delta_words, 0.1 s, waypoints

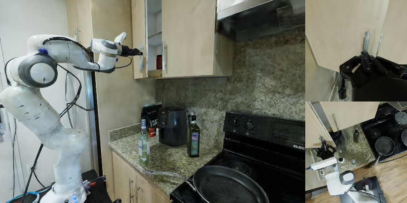R -87 -212 1044, 79 2 61, 61 0 -79, 13. Camera 550, 0 14 99, 100 2 0

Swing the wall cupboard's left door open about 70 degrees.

R left 105 up 3 near 9 tipaway 1 ccw 3 tipright 1 close 13
